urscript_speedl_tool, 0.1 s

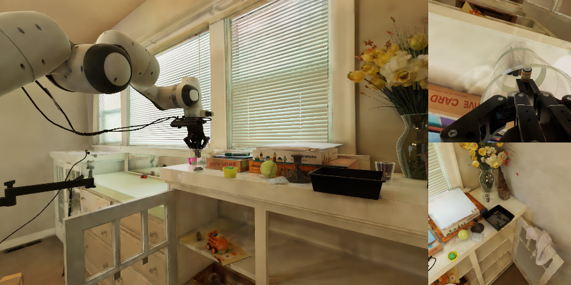R -77 86 974, 7 98 16, -90 -1 44, 9. Camera 164, 0 3 100, 100 2 0

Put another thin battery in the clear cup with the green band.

speedl(in_tool([0.005, 0.000, -0.001, 0.03, 0.07, -0.04]), a=5)
rq_move(191)
